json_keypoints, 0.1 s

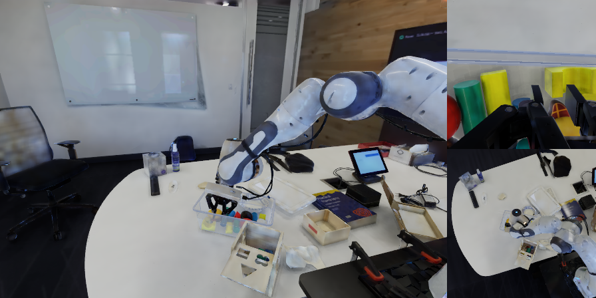R 590 400 73, -2 18 -98, 49 86 15, 28. Camera -152 611 664, 90 -28 -35, -29 -96 2
{"arm": {"points": [592.6, 378.3, 190.5, 577.7, 379.4, 69.0, 601.5, 420.8, 76.1]}}

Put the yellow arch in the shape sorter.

{"arm": {"points": [603.5, 388.6, 159.7, 591.9, 392.1, 38.0, 614.9, 433.1, 46.4]}}
